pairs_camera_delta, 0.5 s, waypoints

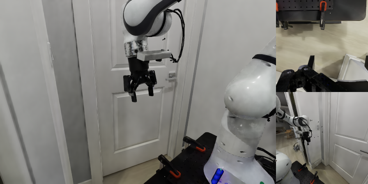R 21 28 585, 14 97 19, -74 23 -63, 88. Camera 587, 4 -94 -34

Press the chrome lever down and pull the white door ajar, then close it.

position x=-45 y=-60 z=+178 rotation rx=+8.8 ry=-22.4 rz=+7.7
